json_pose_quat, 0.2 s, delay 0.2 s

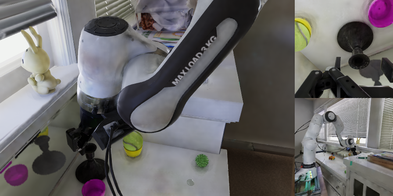R 626 115 119, 30 -8 -95, 25 97 -1, 69. Camera 273 451 546, 42 -74 -52, -87 -49 0
{"arm": {"position": [0.626, 0.115, 0.119], "rotation": [0.158, 0.123, 0.979, -0.023], "gripper": 0.069}}

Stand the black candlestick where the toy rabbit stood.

{"arm": {"position": [0.647, 0.112, 0.088], "rotation": [0.169, 0.123, 0.978, -0.020], "gripper": 0.062}}
